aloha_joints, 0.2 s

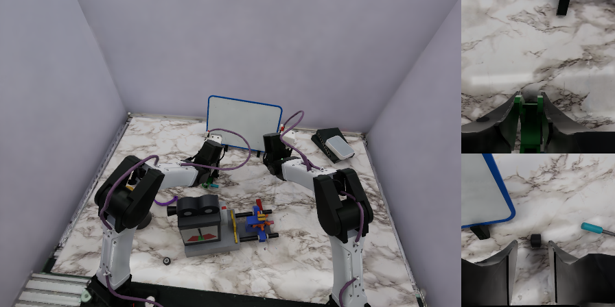R joints 23 127 86 0 31 25, 535 -150 45, 79 -22 -57, -27 -96 0, 41. L joints -28 119 72 6 -18 -17, 475 110 32, 77 -4 -63, -5 -100 0, 26. Camera -77 5 810, 63 4 -78, 9 -100 3
[-0.485, 2.078, 1.249, 0.100, -0.320, -0.295, 0.29, 0.401, 2.223, 1.504, 0.008, 0.544, 0.432, 0.47]

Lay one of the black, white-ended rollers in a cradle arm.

[-0.485, 2.078, 1.249, 0.100, -0.320, -0.295, 0.15, 0.397, 2.262, 1.505, 0.040, 0.529, 0.423, 0.47]
